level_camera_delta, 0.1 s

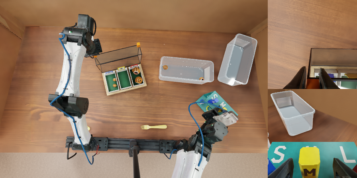R 443 693 30, 73 33 59, 63 -1 -78, 46. L -210 674 343, -7 96 25, 97 1 25, 16. Camera 862, 0 98 20, 100 0 0

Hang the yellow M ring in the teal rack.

R488465493504500498499 L504503496497502500495
